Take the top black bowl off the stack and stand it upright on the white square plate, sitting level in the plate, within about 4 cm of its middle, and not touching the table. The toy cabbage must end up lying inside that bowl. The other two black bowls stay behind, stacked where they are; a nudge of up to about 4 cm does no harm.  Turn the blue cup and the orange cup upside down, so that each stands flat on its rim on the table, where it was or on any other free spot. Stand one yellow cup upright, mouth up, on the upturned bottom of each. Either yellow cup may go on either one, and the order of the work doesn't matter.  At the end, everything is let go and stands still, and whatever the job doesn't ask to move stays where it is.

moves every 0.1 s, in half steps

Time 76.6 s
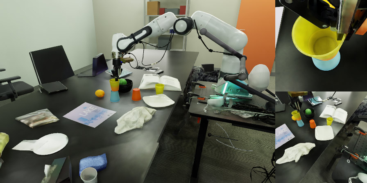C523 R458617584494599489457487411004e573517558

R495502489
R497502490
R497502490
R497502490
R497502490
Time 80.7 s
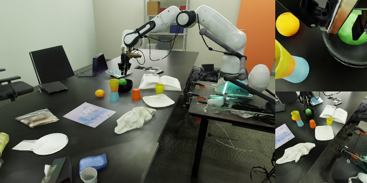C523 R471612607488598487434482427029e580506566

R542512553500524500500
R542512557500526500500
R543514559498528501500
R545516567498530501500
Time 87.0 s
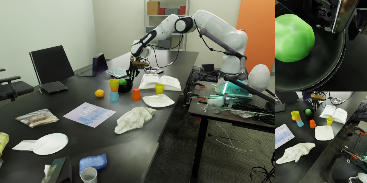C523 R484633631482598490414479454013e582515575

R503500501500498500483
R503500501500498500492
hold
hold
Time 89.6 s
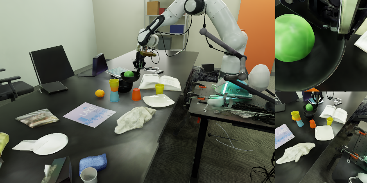C523 R500611618484598488419480445003e594486567

R579470440499492503498
R586472434499492503498
R571474446500494504498
R575474444500494504498
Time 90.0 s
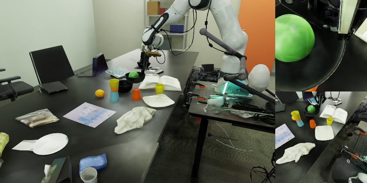C523 R510610611485598486422480441003e599478564

R578474441500494504498
R586476436501492502498
R570476449
R570478447502496504498
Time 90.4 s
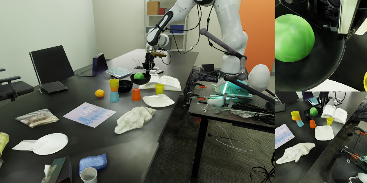C523 R520610603486598486425480437003e605473560

R573482445500494504498
R581486439500494504498
R568484452
R569490454502496504498
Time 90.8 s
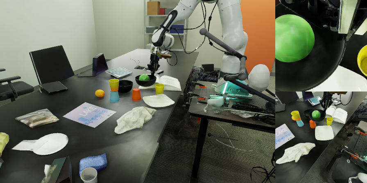C523 R529611595487598484428480434003e609468557

R570496451502494504498
R576506446502492504498
R562502458502496504498
R557512462502496504498
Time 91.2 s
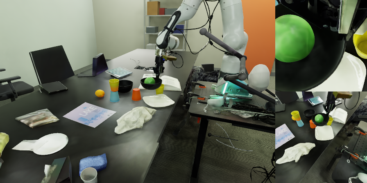C523 R537615588488598484431480430003e612466555

R555522463502496504498
R557534462502496504498
R546526472
R538530478502498504498
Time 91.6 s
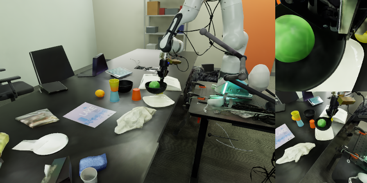C523 R546621582488598483434480428003e612466555

R528532484
R523534488
R520534490502500504498
R517530494
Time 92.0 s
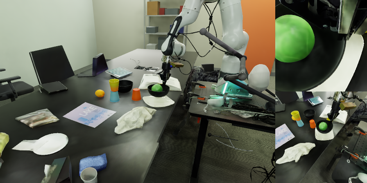C523 R550626579488598483436479426003e611467557

R510518497
R505514502
R502512504
R500512504
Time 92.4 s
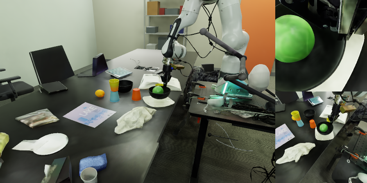C523 R551629578487598483436479426003e609469559

R503514505
R503516505
R501514506
R499508507
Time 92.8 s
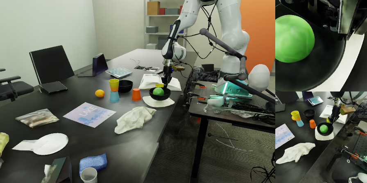C523 R552632577487598483436479426003e608471561

R496502506
R495498507
R493496508
R495496507
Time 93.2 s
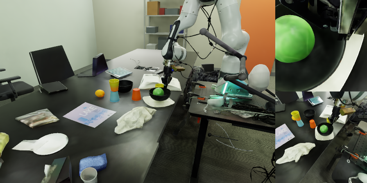C523 R552632577487598484436479426003e608471561

R496496506
R497498504
R497498504
hold
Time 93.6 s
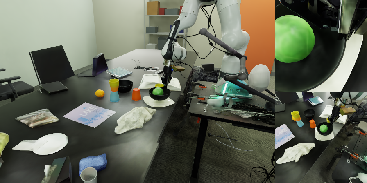C523 R552632578486598484435479427003e608471562

hold
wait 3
R501514497
R501524497
R502534499
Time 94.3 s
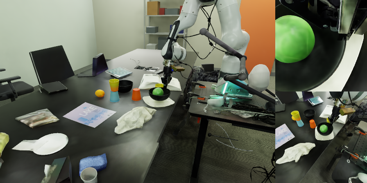C523 R552633578486598484435479427003e607472562

R500538500
R498536501
R496532502
R495528503
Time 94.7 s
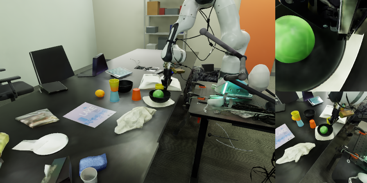C523 R552637578486598484435479427003e605475565

R495526503
R496526502
R496520502
R498516501
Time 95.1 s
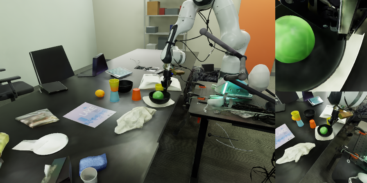C523 R552639578486598484435479427003e604477567

R498510501
R498508501
R498506501
R498506501
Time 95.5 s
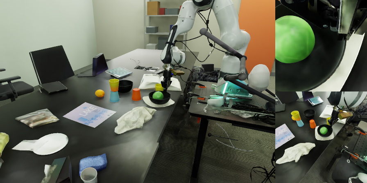C523 R552640578486598484435479427003e604477568

R498506501
R498504501
hold
hold
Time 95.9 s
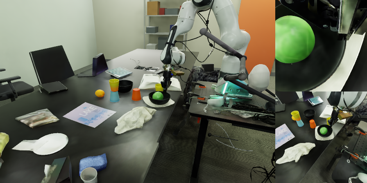C523 R552641578486598484435479427003e603478568

hold
hold
hold
R502500499500498500526
R502500499500498500526
